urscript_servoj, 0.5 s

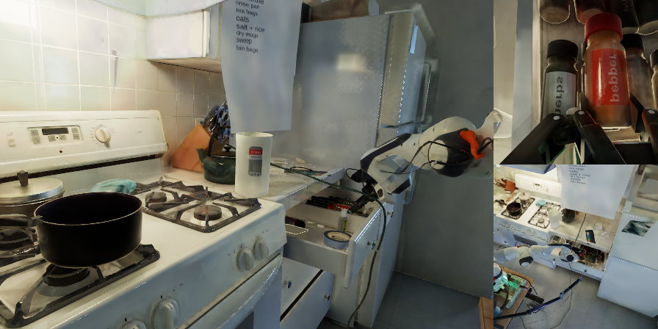R joints -53 79 -1 -44 48 144 94, 574 -670 -126, 61 -10 -79, -4 -99 10, 41. Camera 248 643 317, 54 -82 -20, -83 -56 5
servoj([-0.9245, 1.3812, -0.0172, -0.7741, 0.8424, 2.5110, 1.6359])
rq_move(137)

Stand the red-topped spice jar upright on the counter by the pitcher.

servoj([-0.8930, 1.0692, -0.0635, -1.0910, 0.8275, 2.4813, 1.6643])
rq_move(255)
